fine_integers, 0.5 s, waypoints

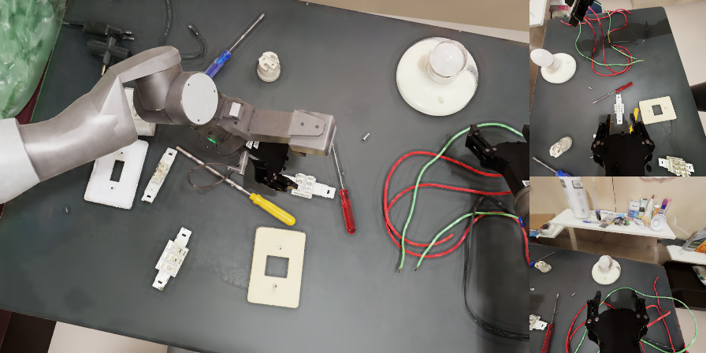R 465 -280 153, 79 13 -60, 15 -99 -1, 70. L 382 10 115, -7 -57 -82, -99 12 -1, 44. Camera 149 21 986, 24 3 -97, 14 -99 0
46536,-28010,15332,-27369,-1968,-13636,7020,38220,1031,11544,17382,-19730,5597,4419

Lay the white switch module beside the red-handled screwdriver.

done
